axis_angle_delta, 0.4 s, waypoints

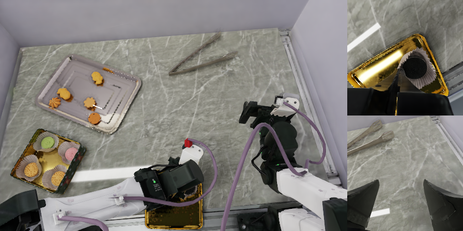R 344 -317 118, 97 -16 -18, -18 -98 -8, 83. L 144 -44 46, 36 -34 -87, -58 -81 8, 4. Camera 47 -30 790, 39 -1 -92, -7 -100 -2

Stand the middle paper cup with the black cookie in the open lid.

right rotation: -0.14 -0.99 -0.03 0.1
left position: 0.1 0.1 -0.8; rotation: 0.96 0.27 0.04 1.0; gripper: 0.2
